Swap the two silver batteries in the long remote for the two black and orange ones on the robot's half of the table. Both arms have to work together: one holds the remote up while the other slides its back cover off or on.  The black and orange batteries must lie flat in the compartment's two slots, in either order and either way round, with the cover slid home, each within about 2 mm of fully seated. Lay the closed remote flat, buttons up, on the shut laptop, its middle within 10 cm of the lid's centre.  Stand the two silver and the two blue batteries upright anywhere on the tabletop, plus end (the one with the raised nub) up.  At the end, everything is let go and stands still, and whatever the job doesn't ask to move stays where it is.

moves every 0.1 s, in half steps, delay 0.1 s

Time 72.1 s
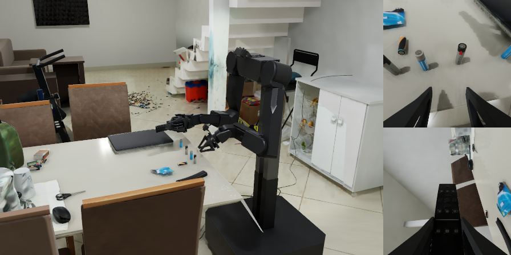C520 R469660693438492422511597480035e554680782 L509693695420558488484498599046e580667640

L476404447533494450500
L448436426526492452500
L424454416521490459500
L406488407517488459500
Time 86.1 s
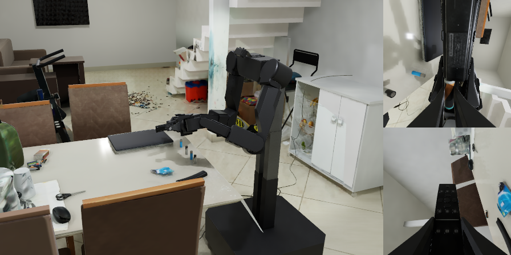C520 R469660693438492422511598481035e551679785 L479661694457536583482407532012e572663637

L500500500500500500514
R495502509 L499498497
R495502507 L499498497
R495502507 L499498497
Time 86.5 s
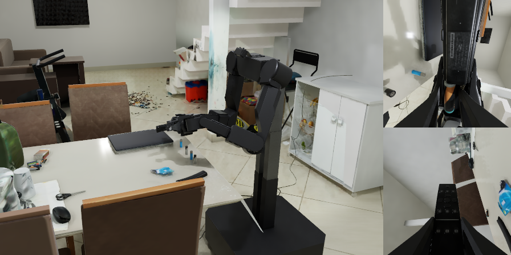C520 R470660692438491422511598481035e551679785 L479661695457537583482407532026e572662637

R495502507 L499498497
R495502507 L499498496
R495502507 L501498496
R496502505 L503496492
R496502505 L505494487
R497500503 L509492480
L511492476
L516494461500496500500
L519496447498492499500
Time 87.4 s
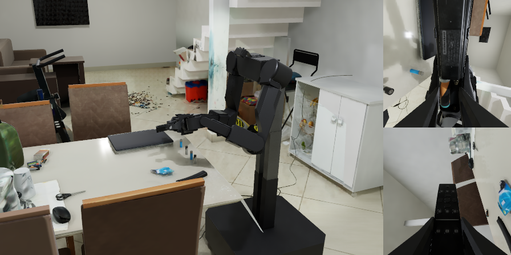C520 R470660692438492422511598481035e551679785 L480659693458535583483406531026e573662637

L517502429501480498510
L517512423504470495510
L514530407507452492506
L508536395509440493500
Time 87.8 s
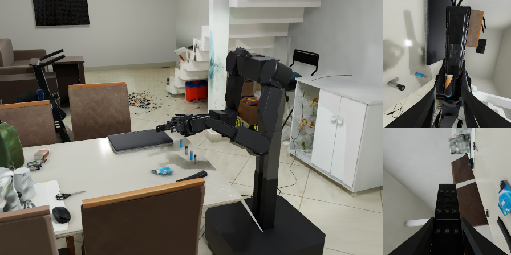C520 R469660692438492422511598481035e551679785 L481658680444534576478406526035e580663635

L506536392511434493500
L504536393511432493500
L501532403514436490500
L500534398513436488500e509536575
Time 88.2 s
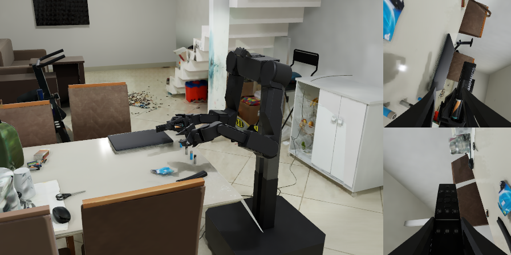C520 R469660692438492422511598481035e551679785 L480665658417534544465407506035e591670642

L501532390515436482500e488528570
L501534394523438478500
L498534391521442476500
L491530382522440474500
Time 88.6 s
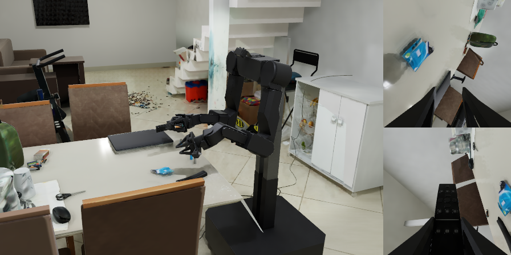C520 R469660692438492422511598481035e551679785 L481673637411545509455414477035e588675655

L486528383520440473500
L489534388521442471500
L493542394522448463500
L493542395519450458500
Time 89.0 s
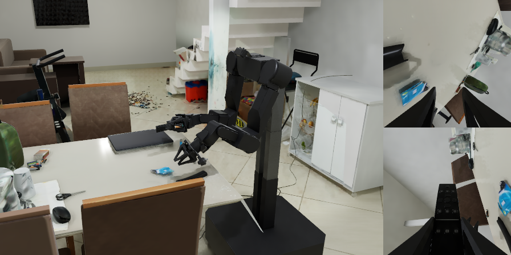C520 R469660692438492422511598481035e551679785 L480678614425563479454428448035e571672660

L489536400515454459500
L486538414517458457500
L490548420520460454500
L488550421522460455500
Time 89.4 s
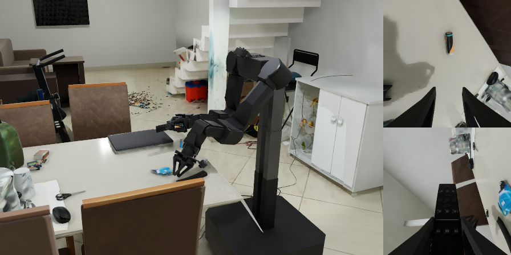C520 R469660692438492422511598481035e551679785 L480683592458583462458446428035e550659657

L488552438520468462500
L495554449518474468500
L501560479516488480500
L500558506512500489500
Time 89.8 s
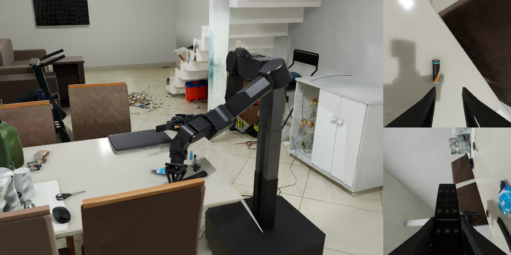C520 R469660692438492422511598481035e551679785 L478688578487591462467460415035e537642647

L503542510506502494500
L506532508506502496500
L510520501
L515512495
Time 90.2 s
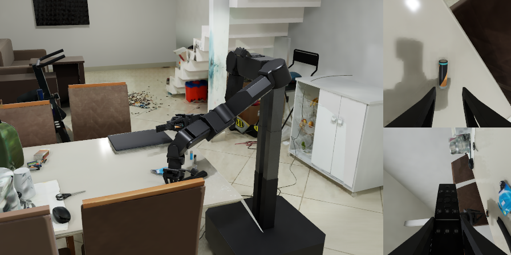C520 R469660692438492422511598481035e551679785 L477694580489593465465464414035e538639643

L513510492
L512508491
L513510494
L510506495
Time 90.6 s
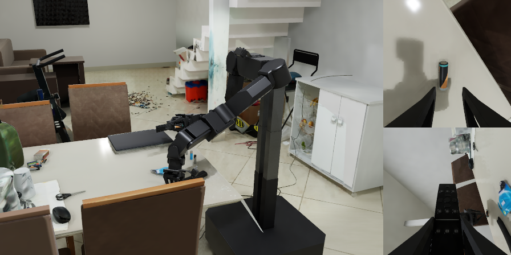C520 R469660692438492422511598481035e551679785 L478695580490593465465464414035e538639642

L503504499
hold
hold
hold
